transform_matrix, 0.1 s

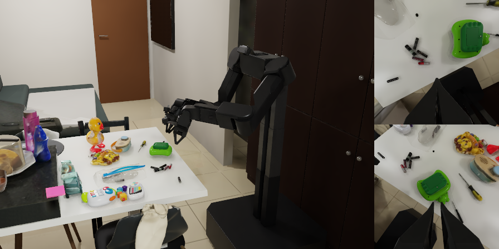R 499 -81 110, 57 33 -75, 50 -87 -1, 14. L 512 104 118, 27 -15 -95, -48 -88 0, 0. Camera 1034 1684 820, -32 -88 -34, -94 34 0
right matrix: 0.652 0.499 0.571 0.499 0.370 -0.867 0.334 -0.081 0.662 -0.006 -0.750 0.110; gripper: 0.014
left matrix: 0.832 -0.482 0.274 0.512 -0.457 -0.876 -0.151 0.104 0.313 0.000 -0.950 0.118; gripper: 0.000

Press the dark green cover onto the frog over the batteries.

right matrix: 0.640 0.503 0.581 0.501 0.369 -0.864 0.341 -0.079 0.674 -0.004 -0.739 0.115
left matrix: 0.832 -0.482 0.275 0.512 -0.458 -0.876 -0.151 0.104 0.314 0.000 -0.950 0.118
